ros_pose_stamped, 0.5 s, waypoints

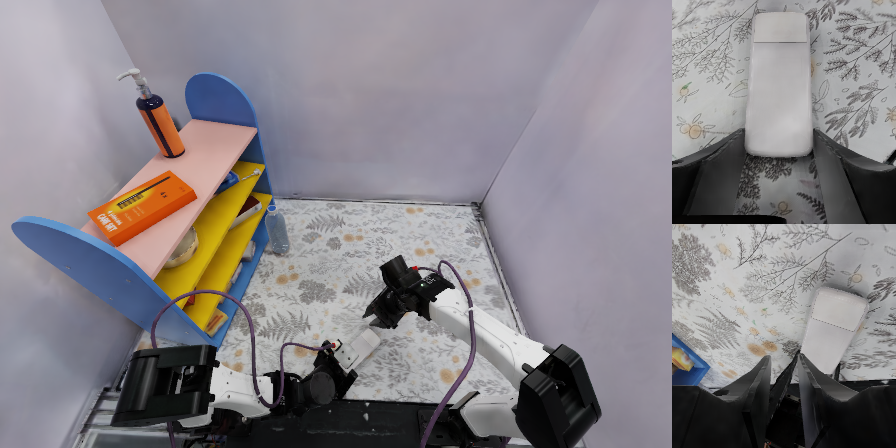R 230 -86 104, 24 29 -93, -61 -70 -37, 21. L 131 -20 26, 64 -63 -44, -71 -71 0, 54. Camera -75 8 859, 64 1 -77, 4 -100 1
right_pose: {position: {x: 0.2300, y: -0.0857, z: 0.1044}, orientation: {x: -0.919, y: 0.345, z: -0.061, w: 0.181}}
right_gripper: {position: 0.0214}
left_pose: {position: {x: 0.1309, y: -0.0203, z: 0.0265}, orientation: {x: 0.785, y: -0.324, z: 0.489, w: 0.202}}
left_gripper: {position: 0.0537}

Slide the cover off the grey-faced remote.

right_pose: {position: {x: 0.2090, y: -0.0892, z: 0.0613}, orientation: {x: -0.926, y: 0.375, z: -0.018, w: 0.034}}
right_gripper: {position: 0.0178}
left_pose: {position: {x: 0.1303, y: -0.0175, z: 0.0209}, orientation: {x: 0.785, y: -0.319, z: 0.495, w: 0.194}}
left_gripper: {position: 0.0398}
